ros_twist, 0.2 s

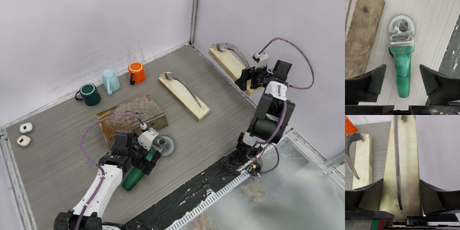R 252 -511 166, 91 -6 -40, -9 -100 -4, 84. L 201 65 100, 19 -65 -73, -96 -28 1, 88. Camera -163 177 969, 45 -31 -84, -56 -83 0

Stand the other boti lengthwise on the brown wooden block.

right_twist: {linear: {x: 0.002, y: 0.000, z: 0.004}, angular: {x: -0.01, y: -0.02, z: 0.01}}
right_gripper: {position: 0.062}
left_twist: {linear: {x: 0.000, y: 0.000, z: 0.000}, angular: {x: 0.00, y: 0.00, z: 0.00}}
left_gripper: {position: 0.088}
